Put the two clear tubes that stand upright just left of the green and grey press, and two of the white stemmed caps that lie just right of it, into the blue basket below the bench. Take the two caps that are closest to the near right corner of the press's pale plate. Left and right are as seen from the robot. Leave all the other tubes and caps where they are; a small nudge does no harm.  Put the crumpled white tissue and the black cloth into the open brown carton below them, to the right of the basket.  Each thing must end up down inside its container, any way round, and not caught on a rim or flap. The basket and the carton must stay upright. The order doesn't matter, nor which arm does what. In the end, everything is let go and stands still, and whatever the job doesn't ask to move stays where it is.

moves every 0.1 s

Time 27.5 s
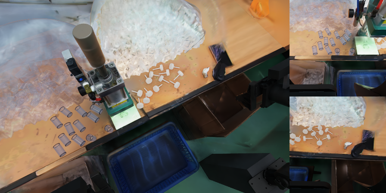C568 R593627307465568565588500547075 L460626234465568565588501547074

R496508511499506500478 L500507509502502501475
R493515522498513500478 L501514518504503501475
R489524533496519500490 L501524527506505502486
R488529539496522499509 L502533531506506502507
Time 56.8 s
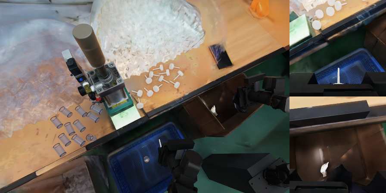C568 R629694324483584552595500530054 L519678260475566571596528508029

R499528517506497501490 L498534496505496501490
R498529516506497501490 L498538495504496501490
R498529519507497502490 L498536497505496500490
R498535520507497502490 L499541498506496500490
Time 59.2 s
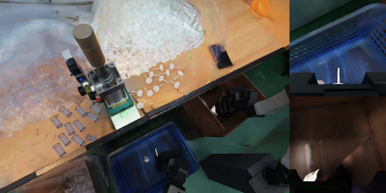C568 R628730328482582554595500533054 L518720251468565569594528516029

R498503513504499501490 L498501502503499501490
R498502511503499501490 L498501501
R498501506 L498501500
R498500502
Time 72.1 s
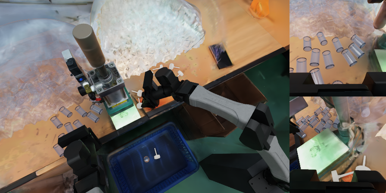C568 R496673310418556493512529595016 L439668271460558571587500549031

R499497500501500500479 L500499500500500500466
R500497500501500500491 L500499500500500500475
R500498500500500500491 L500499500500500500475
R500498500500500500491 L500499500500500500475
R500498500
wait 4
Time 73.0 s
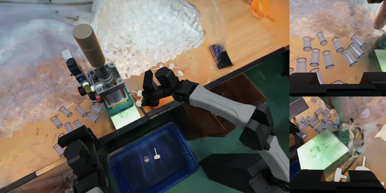C568 R496673310418556493512529595009 L439668271460558571587500549026

R503488499 L500487500
R506477498 L500476500
R510465497 L501461498
R512452496 L502446496
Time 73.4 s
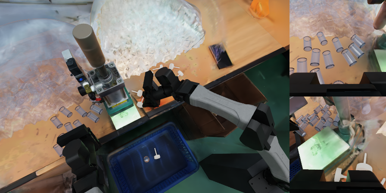C568 R498672309419559492513531594009 L440666271461560570587500549026

R517445487503501503491 L512444487
R520446477503502504491 L521448478
R523457472503503503491 L526461474
R518472470503506503491 L532482469
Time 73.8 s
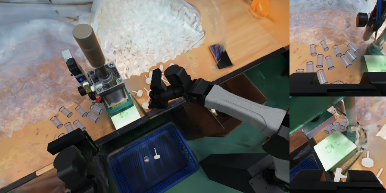C568 R505659302419558494514529595009 L444650266460556573588500548026

R514485466502509503491 L537498468
R514493462501511503491 L538506465497499498490
R508492476502510504491 L526502475498498499490
R506488480503511505491 L523498477501497500490
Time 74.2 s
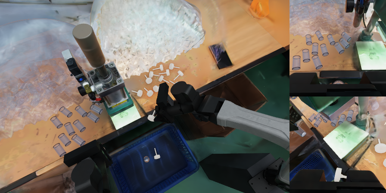C568 R510660288421561498520529593009 L455653257463560571589501546026

R506485480504513507491 L523498478503496500490
R513488473503514506491 L530502473503496500490
R508488482502512506491 L522498483503496500490
R503496483503511506491 L518502488504496501490
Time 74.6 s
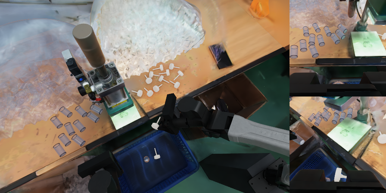C568 R514660279421560506528528592009 L465656250464561570589501545026

R503507485503513506491 L516509489505496501490
R510519479502515504491 L521520483504496501490
R508513487501513504491 L515513488504496501490
R502513492501512506491 L511512496506496501490
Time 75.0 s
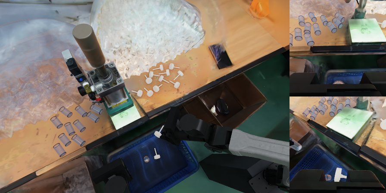C568 R517668271423562514537526589009 L472665244464564568589503545026

R497513498502512508491 L507512502508495502490
R499523499502513508491 L510521501508496502490
R501520499501510506491 L507516501506496501490
R499528499501509504491 L506521504506497500490
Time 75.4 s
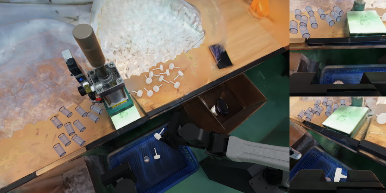C568 R518674270422559522544526586009 L476673241463562569589503545026

R498535500500509503491 L504523507507496501490
R499543501500510503491 L506530507507496501490
R502535500500508502491 L505522505505497501490
R503535499500508503491 L504519507507497500490
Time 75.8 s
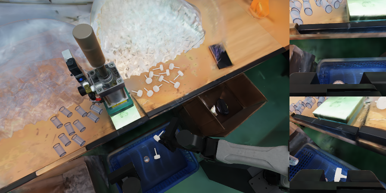C568 R518686269425560528550525583009 L478685240463564567589504546026

R500532501500508504491 L503517511509496501490
R497537501501509505491 L506527511509496501490
R500531500500507504491 L505520507507497500490
R502533499500508503491 L504519508508497500490
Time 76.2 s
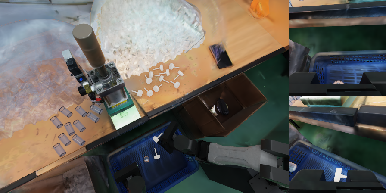C568 R517698269426559532555524580009 L481697238463564567589504546026

R501532500500508504491 L503516513510496501490
R499534500500509505491 L505523513510497501490
R501529500500507504491 L505518509508497501490
R499522501500507504491 L504511510509497500490
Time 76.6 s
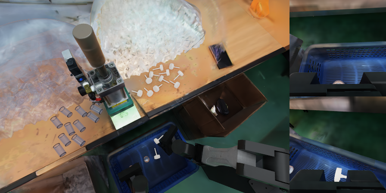C568 R519710268429561537560524577009 L483707238462564567589505546026

R495514503501507506491 L502504515510496500490
R493511503501506506492 L502506515510497500490
R494511502500505506491 L502507512508497500490
R496509502500504505491 L501504513508497500490
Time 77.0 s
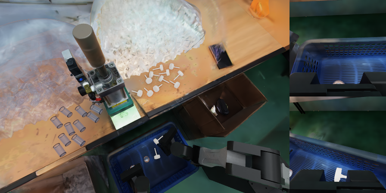C568 R518715268430559540563524574009 L484713237462563568589504546026

R496507502500504505491 L501500515508497500490
R497506502500504504492 L501498516508497500490
R497506501500503504491 L501500513507497500490
R497506500500503504491 L501502511505497500490
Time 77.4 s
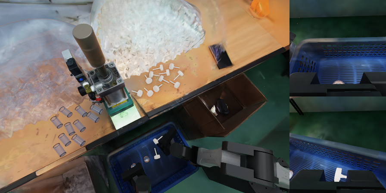C568 R518718268430558542564524573009 L485715239461561569588503547026

R498507500500503503491 L501503509505497500490
R499505500500503503491 L500500509505497500490
R499502501500502503491 L499497509505497500490
R499499501500502503491 L499496509504498500490
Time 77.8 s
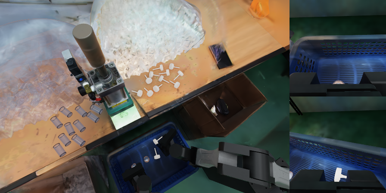C568 R518720268431558543565524572009 L485716239461561569588503547026

R498498502500502503491 L499495509504498500490
R499499501500501503491 L499496508504498500490
R499499501499501503491 L499496508504498500490
L499496507504498500490
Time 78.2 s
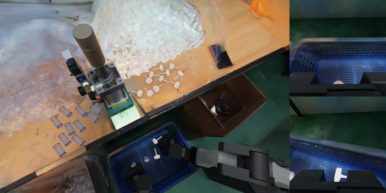C568 R517719268430557543565525572009 L485715240460559571588502548026

L500498504
R502502499
R502502499
R503502499
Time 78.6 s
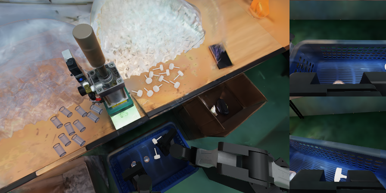C568 R516719268429556544565527571009 L485715241460557571587501549026

R503502499
R503502499
R503502499500500499519 L500500500499500500521
R502502499500500499519 L500500500499500500521
R501501499500500499518 L500501500499500500520
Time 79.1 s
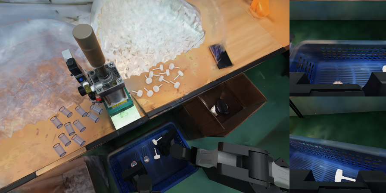C568 R517719268430556543565526571029 L485715241460557571587501549045

hold
hold
L500501498
L500501498
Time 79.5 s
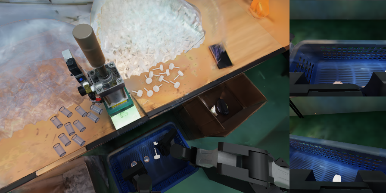C568 R517719268430556543565526571028 L485715241460558571587501549045

hold
R504480499 L500480497
R506458498 L501461495
R509436493 L503442490
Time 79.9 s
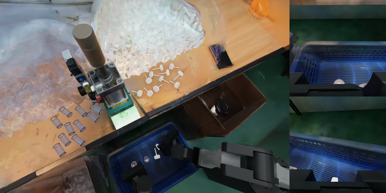C568 R521717267432560543566524571028 L485708240460558571587501549045

R503416490501500503500 L505435488
R503412483501500505540 L510443474498500500529
R510421476501500502540 L512455461493500500529
R519434473500501498534 L514464451489499500518
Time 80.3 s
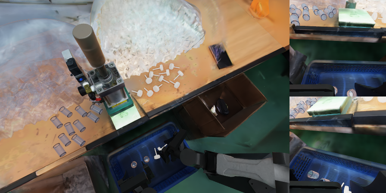C568 R520688261427553543563529572067 L489682239461549578588495547076

R524441472499502495512 L513469448487498500500
R521464483499502494500 L506489456486498501500
R517484493499503494500 L499507467486497502500
R514503500499503494500 L495518478487497502500
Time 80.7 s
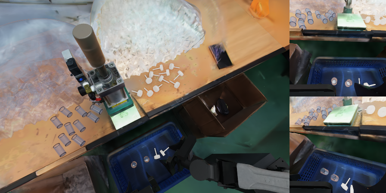C568 R523674254427553542562529573073 L493674230461553575588498547075

R512508503500502494500 L495515486490498501500
R507503503500502497500 L496507493495499501500
R505500503 L498503498
R503499502
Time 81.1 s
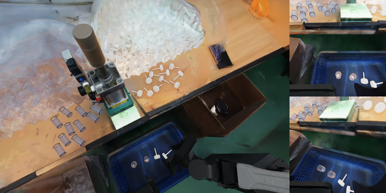C568 R525676255430557543564526572073 L492677227460558571588502548075

R502498502 L499499502
R500496502 L499497502
R499496501 L499497503
R499496501 L499497502
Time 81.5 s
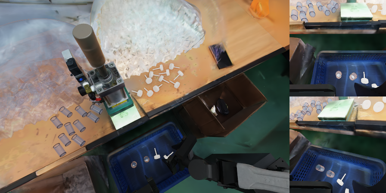C568 R525677255430557543565525571073 L492677227460558571588502548075

R499496501 L500498502
R499496500 L500498501
R499497500
R499498500
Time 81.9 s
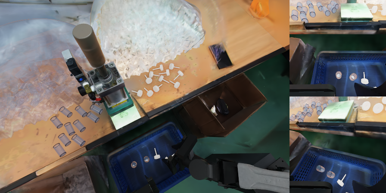C568 R525676255430557543565526571073 L492677227460558571588502548075

hold
hold
hold
hold
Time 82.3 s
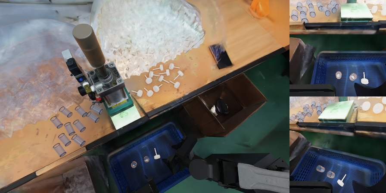C568 R525676255430557543565526571073 L492677227460558571588502548075

hold
hold
hold
hold
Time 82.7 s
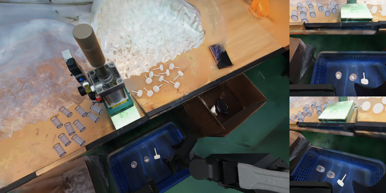C568 R525676255430557543565526571073 L492677227460558571588502548075

hold
hold
hold
hold
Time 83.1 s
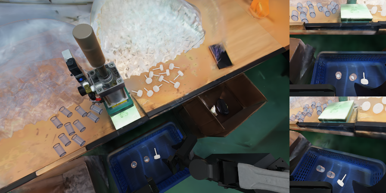C568 R525676255430557543565526571073 L492677227460558571588502548075

hold
hold
hold
hold
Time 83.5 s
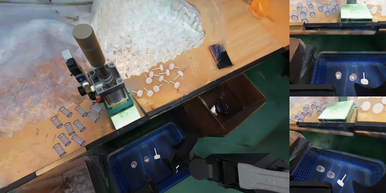C568 R525676255430557543565526571073 L492677227460558571588502548075

hold
hold
hold
hold
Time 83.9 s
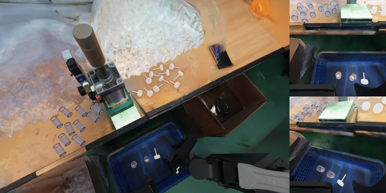C568 R525676255430557543565526571073 L492676227460558571588502548075

done
